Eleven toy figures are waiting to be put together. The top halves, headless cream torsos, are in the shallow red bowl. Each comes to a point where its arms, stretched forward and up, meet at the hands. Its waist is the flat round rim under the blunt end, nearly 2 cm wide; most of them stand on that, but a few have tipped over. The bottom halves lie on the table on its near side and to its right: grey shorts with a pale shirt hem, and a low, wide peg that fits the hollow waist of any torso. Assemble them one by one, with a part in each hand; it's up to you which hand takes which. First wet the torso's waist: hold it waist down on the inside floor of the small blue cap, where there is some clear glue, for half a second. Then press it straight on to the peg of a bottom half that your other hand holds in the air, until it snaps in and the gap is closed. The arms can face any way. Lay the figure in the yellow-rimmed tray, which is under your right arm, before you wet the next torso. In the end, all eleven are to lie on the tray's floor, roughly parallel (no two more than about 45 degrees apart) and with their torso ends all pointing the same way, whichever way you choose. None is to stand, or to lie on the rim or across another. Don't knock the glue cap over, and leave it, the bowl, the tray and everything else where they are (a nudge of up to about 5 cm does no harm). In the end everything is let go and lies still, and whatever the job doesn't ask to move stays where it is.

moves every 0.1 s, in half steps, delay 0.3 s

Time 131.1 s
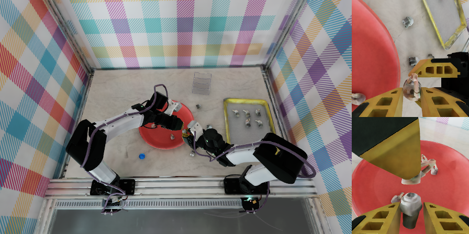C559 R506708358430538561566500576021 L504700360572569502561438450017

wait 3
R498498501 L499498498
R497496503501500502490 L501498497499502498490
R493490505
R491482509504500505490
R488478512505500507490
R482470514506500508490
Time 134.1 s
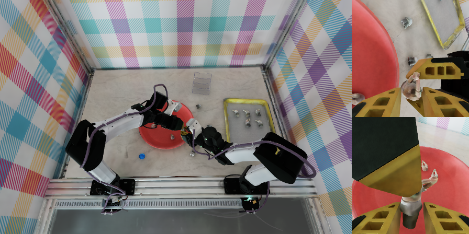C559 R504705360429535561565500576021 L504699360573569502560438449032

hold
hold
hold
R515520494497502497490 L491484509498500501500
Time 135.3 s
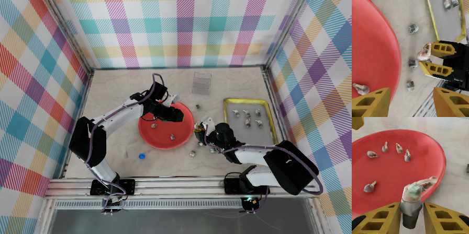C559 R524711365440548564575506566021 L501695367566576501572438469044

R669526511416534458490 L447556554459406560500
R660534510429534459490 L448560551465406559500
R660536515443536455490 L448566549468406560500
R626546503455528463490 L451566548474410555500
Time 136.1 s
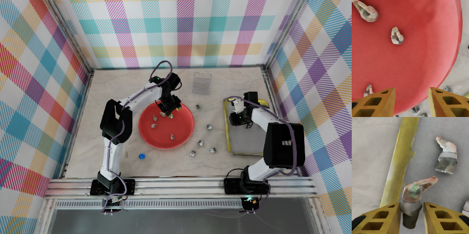C559 R575722380489593534597504522021 L495710387524597504579478558033

R508512488493498494490 L472560501492474526500
R506508484491498495490 L471550493491484524500
R504508481492498497490 L474542492492490521500
R504508481490498498490 L474540492494494520500
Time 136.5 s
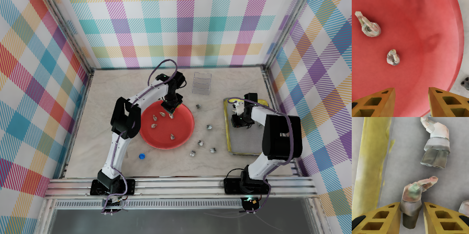C559 R578728380493595529598502519021 L495716394514599507563486576033

R504508479490498498490 L474536492493496518500
R504508481490500498490 L476534491493496518500
R503508481490500498490 L474534492493496518500
R501506482491500500490 L479530492494498516500
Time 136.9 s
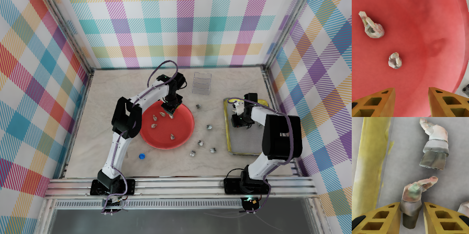C559 R579728380493595530598501520021 L495717394512599507560487579033

R500506485493500499490 L483518492494498511500
R500502491 L491504495496500506500
R500502496 L497498497
L500496500
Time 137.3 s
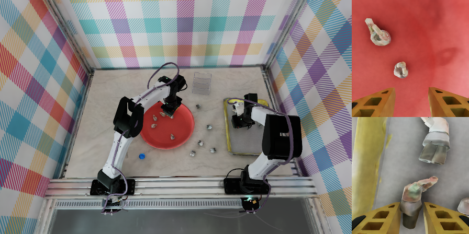C559 R579729378494596527598500520021 L493721393506600504560493580033

L501496502
hold
L503498503
hold
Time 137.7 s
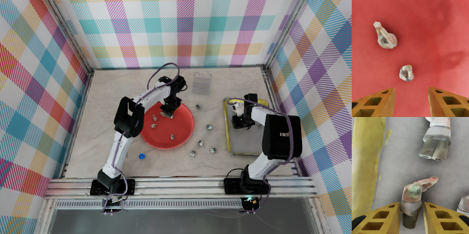C559 R579729378495596526598500520021 L491722393504600503560495580033

hold
hold
hold
hold
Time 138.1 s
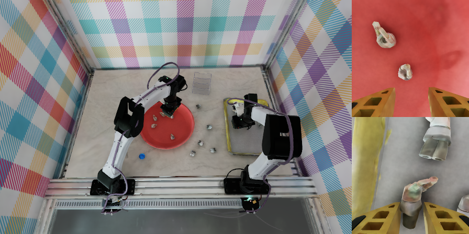C559 R579729378495596526598500520021 L492721393504600503560495580033

hold
R499500498500500500522 L499510498500502500500
R499500498500500500522 L498522496499504503500
R497500499500500500519 L497532493497504503500
L496544491494506507500
L494544492494506507500
L498538495496506506500
L498524496
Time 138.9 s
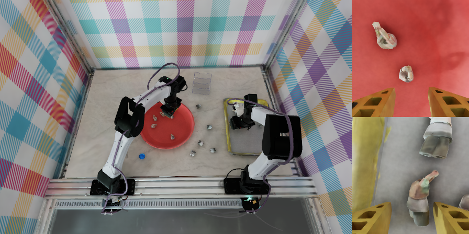C559 R579730377495597526598500520041 L491723393503600502560496580033

L499516498
L500512500
L498512501
L498512501
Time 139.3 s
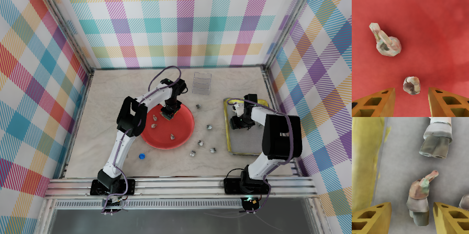C559 R579730377495597526598500520041 L491727392501600499561501580033

L498512501
L498512501
L498512501
L501508502
L502502504
L503500503
hold
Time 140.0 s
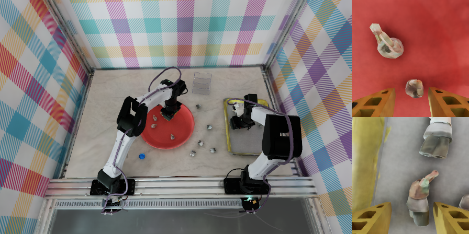C559 R579730377495597526598500520041 L490729391500600498561501579033

hold
L501496502
L500496500
L500496500
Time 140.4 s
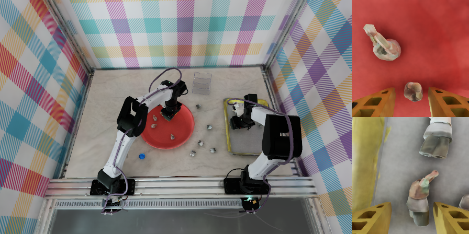C559 R579730377495597526598500520041 L491729391500600499562501578033

L500494500
L500496500
L500496500
L500496500
L500496500
L500496500
L500496500
L500496500
hold
L500496500
L500496500
R501474508509500500500 L500496500
R503452516517500499500 L502496499
R479432487507480501500 L502496499
R458422455493458503500 L502496499
R430440430490422507509 L502496499
R406462417492392512509 L502496499
R403484414498384516505
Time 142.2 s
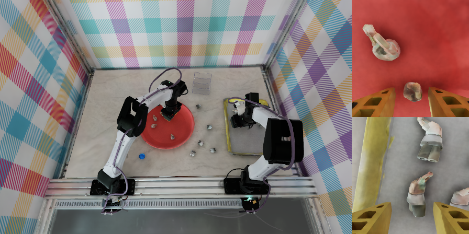C559 R579724377495595529598499522041 L491729391500600500562500578033

R410494415501386517500
R415500417508392518500
R418498423513394520500
R418496423519398524500
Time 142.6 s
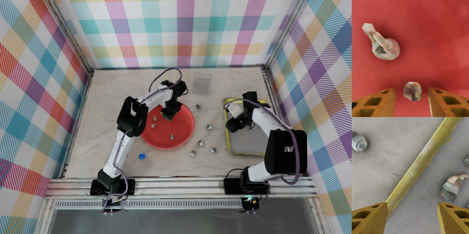C559 R568717369481596522579502561050 L491729391500600500562500578033

R418494425520402526500
R419500420520408526500
R420502417520414526500
R425512428524426524500
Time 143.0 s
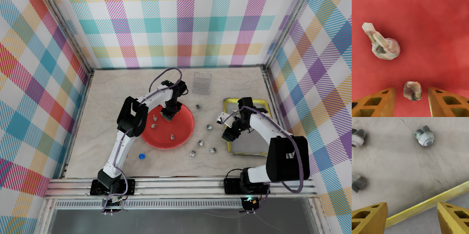C559 R557717359465593514542502591050 L491729391500600500562500578033

R431516448528436525500
R452526465520456520500
R470530476514470516500
R480520489509482511500
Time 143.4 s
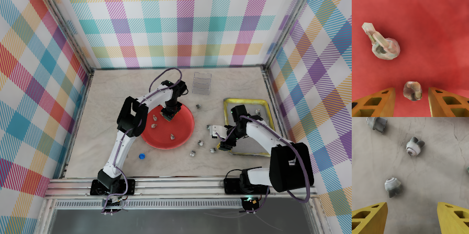C559 R546719347454589505505497600050 L491729391500600500562500578033

R484512494507486510500
R483504497504490509500
R487504495502490510500
R487504490500492509500
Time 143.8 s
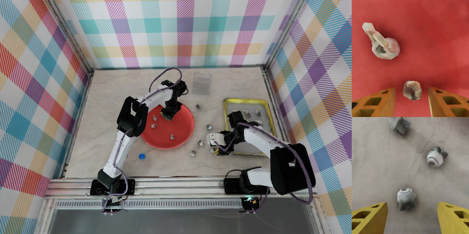C559 R543723343450587503493492599050 L491729391500600500562500578033

R487504490500492509500
R490506491499494507500
R493504494500494504500
R497502497
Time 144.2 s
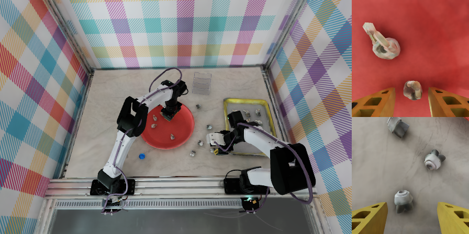C559 R543722344449586504491490599050 L491729391500600500562501578033

hold
hold
hold
hold
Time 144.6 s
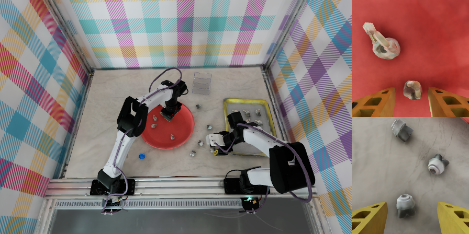C559 R541723343447585503489490599050 L491729391500600500562501578033

R501512497495498498500 L501500502500500500467
R503522497490494498500 L501500502500498500467
R505532496488492497500 L500500500500498500484
R504530500490492498500 L497502499498500501484
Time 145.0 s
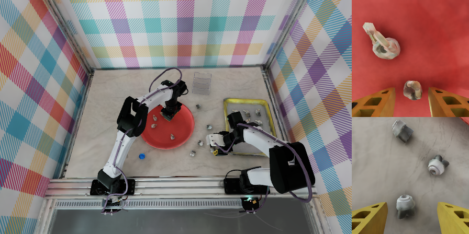C559 R541723343446584502488490599050 L491729391500600500562500578025

R502520505493496499500 L497504499498500501484
R502514510496498500500 L499504498
R503504512 L502478505505500496490
R502500514500502500500 L507452510509500491490
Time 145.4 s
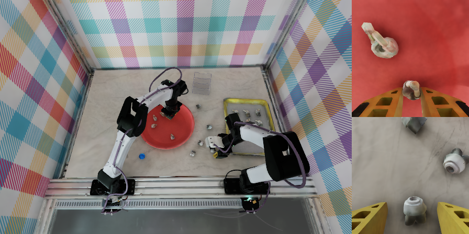C559 R542729340448585493484498599050 L491729392500600500562500578017

R503496516 L487410480507518495490
R505496515 L463376446504536498490
R505496515 L431394399503576501490
R505496515 L410436365502612504490
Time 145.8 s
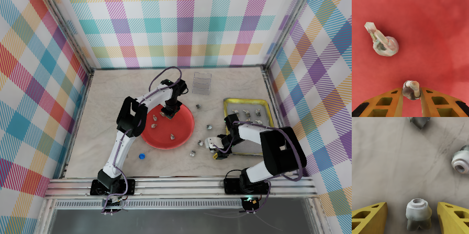C559 R542731340448585490482501598050 L491726392501600501563498578017

R504496514 L409486359505624507490
R504496509 L430510387513624499490
R504498505 L443518401517620495490
R504500500 L443518405519618494490
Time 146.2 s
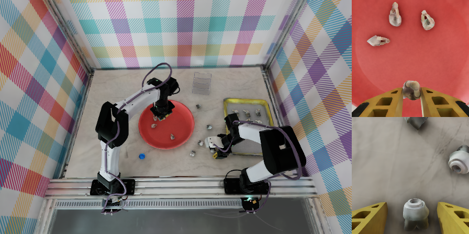C559 R542731341448585490483501599050 L479708375501600502584498554017

R504500498 L440530400517608495490
L436544395514600496490
L454570422512580497490
L474590450513562494490
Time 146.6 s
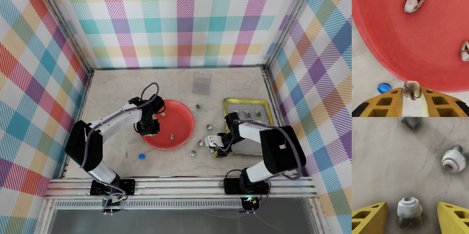C559 R542730342448585491483500599050 L464709352502600503600498502017

R500500496 L494586481508540494490
L502574495505526496490
L514542511506516493490
L517528514506510493490
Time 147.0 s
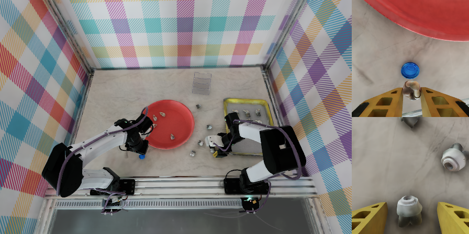C559 R542731342448585492483500599050 L453718336502600502594499466017

L514522511502508495490
L510522507501506497490
L508522503499506498490
L508522503
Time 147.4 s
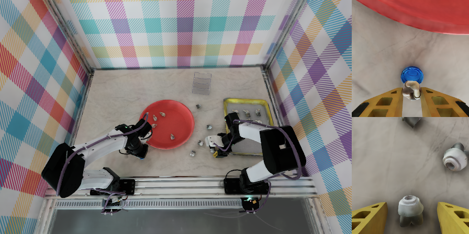C559 R542731342449585491483500599050 L453723335503600504592499461017

L507518501
L505510502
L505504502
L504502500
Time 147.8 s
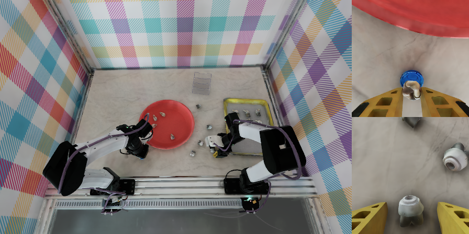C559 R542731342449585491483500599050 L453725336503600504591499459017

hold
hold
hold
hold
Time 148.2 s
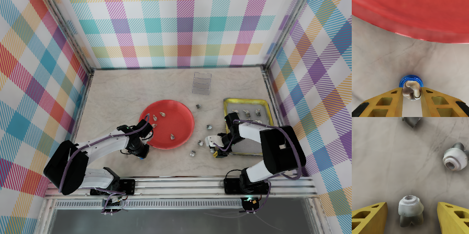C559 R542731342449585491484500599050 L454725336504600505591498458017

R500500500500500500460 L498500496
R500500500500500500460 L498500495
R500500500500500500468 L494508492495500502490
R500500500500498500478 L493514488490500507490
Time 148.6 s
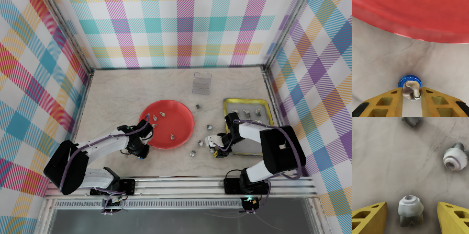C559 R542731342449585491484501599041 L454726336505600505591498458017

R500500500500498500477 L493516490490500507490
R500500500500500500477 L495512493493500505490
R496476506512500503490 L496508495495500504490
R492452512522500506490 L496508495495500504490
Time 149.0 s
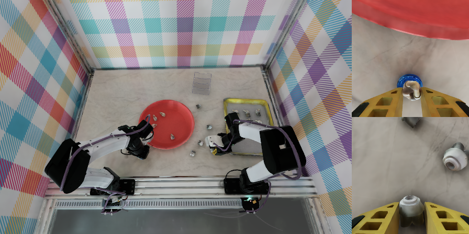C559 R542731342449585491484501599023 L453727335503600502591498458017

R478424514514516507490 L496510495493500505490
R466414508499532507490 L496508495495500504490
R445430514485562515490 L497504497
R432448524481588526490 L497502499
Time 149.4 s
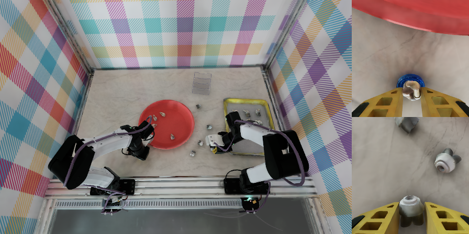C559 R542726343447585497485493599023 L453729334500600499591499458017

R418442567507596545490 L497502499
R412428613537598558490 L497502499
R412416622545594567490
R414400617547588577490 L497502499
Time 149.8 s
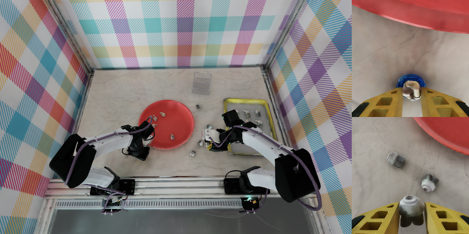C559 R533716343442581508509497600023 L452729334500600498591499458017

R419408588537576580490
R423414569529566579490
R430440555519552568490
R439462545512542556490
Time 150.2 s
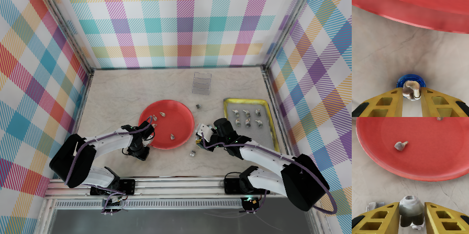C559 R521713351435565540547493588023 L452729334500600498591499458017

R452464541513532544490
R460458533514524537490
R476450530516518530490
R485450526518514525490
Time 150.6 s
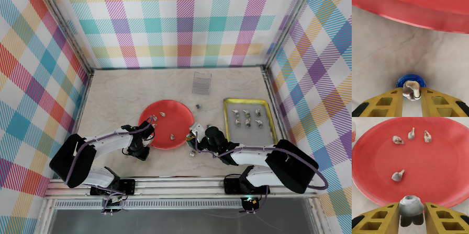C559 R510714354433552553564503577023 L452729334500600498591499458017

R491454524516512521490
R492460521516508517490
R492466517514506516490 L497502499
R494468516513506514490
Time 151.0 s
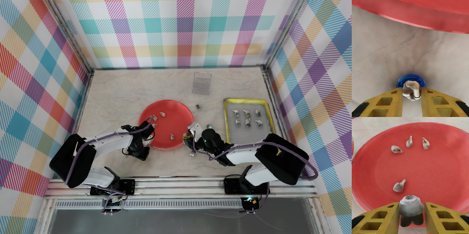C559 R507713356433547557568508573023 L452729334500600498591499458017

R495470513512506512490
R496472511511504510490
R494478507509502509490
R495482504505500507490
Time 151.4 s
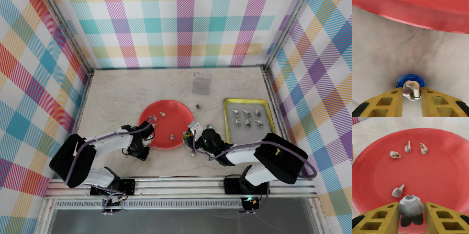C559 R507711357433544560569508572023 L452729334500600498591499458017

R496488502504500505490
R498494501
hold
hold
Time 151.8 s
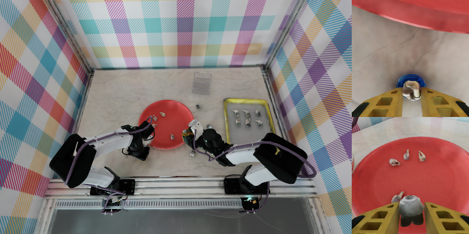C559 R506708358432539562570508571023 L452729334500600498591499458017

hold
hold
hold
hold
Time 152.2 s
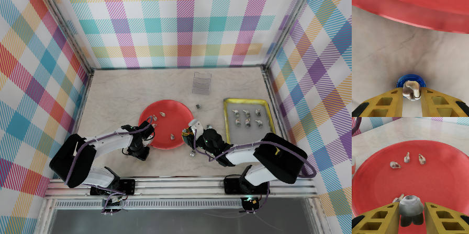C559 R506707359432538563570508571023 L452729334500600498591499458017

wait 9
L502490505505500496490
L508476514511500491490
L508454514511500491490
L508432514511500491490
L529410516494504492490
L547396518478508490490
L592400525458518475490
L619416517441528461490
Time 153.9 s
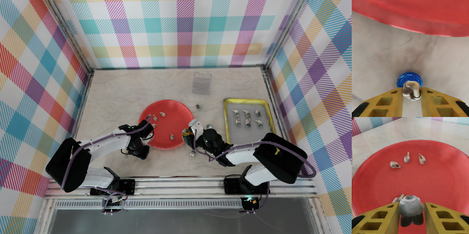C559 R506708359432538563570508571023 L454725335503600501590498457017

L629422524438528453490
L625416536443524451490
L625410554459518452490
L625412565471516454490
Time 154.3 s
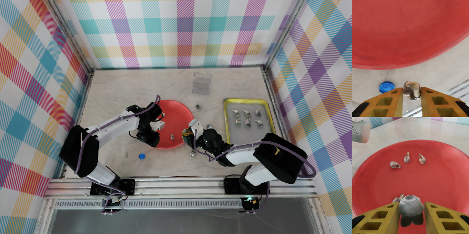C559 R506708359432538563570508571023 L471712344516598485584479450017

L609430553479514463490
L592448536485512472490
L555478502486508484490
L534500478488504492490
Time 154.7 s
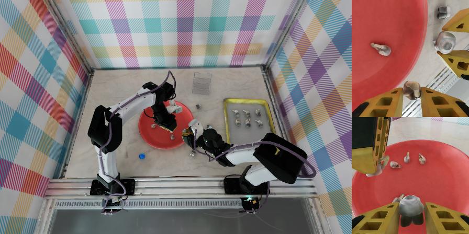C559 R506708359432538563570508571023 L494702358536588469570453447017

L515502469488502497490
L508500479490500498490
L505494491494498496490
L502494495494498496490
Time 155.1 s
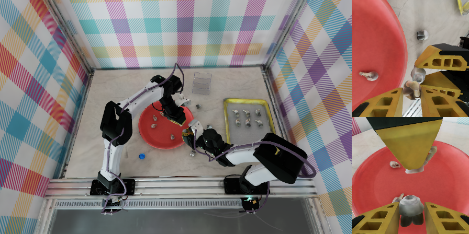C559 R506708359432538563570508571023 L503699363542584466564446446017

L502494495494498496490
L503494497495498498490
L501494497
L499496498
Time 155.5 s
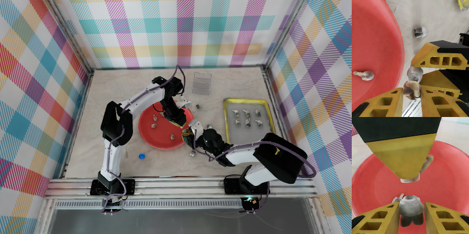C559 R506708359432538563570508571023 L503700361541583463563445446017

L499496498
hold
hold
hold
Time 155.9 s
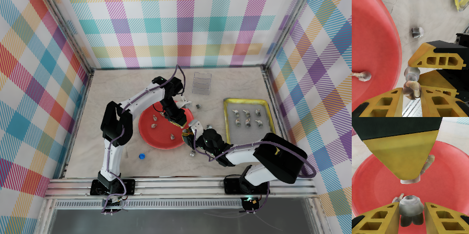C559 R506708359432538563570508571023 L504700360542582462563443446017

hold
hold
hold
hold
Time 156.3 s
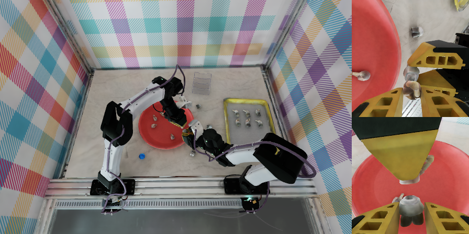C559 R506708359432538563570508571023 L504700360542582462563443447017

hold
hold
hold
R498496501 L497502499
